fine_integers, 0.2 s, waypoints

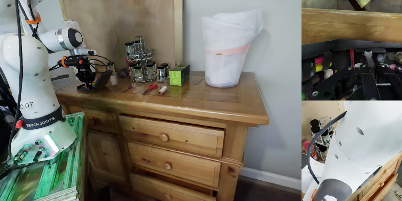R 139 372 24, 2 -2 -100, -77 64 -3, 11. Camera 219 -593 335, 25 86 -44, 94 -33 -10
13884,37207,2405,-13301,28346,-487,1096

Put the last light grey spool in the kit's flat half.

14038,38125,1614,-13193,28486,-26,0
